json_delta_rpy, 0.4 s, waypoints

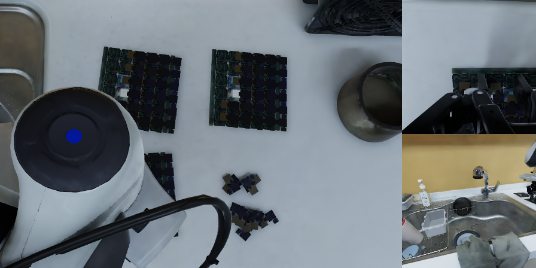R 529 -173 19, 0 0 -100, 100 4 0, 32. Camera 453 -208 699, 23 -13 -97, -3 -99 12

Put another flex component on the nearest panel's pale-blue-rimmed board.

{"arm": {"position": {"x": 1.0, "y": -5.1, "z": 25.7}, "rotation": {"roll": 0.1, "pitch": 0.0, "yaw": 8.1}}}
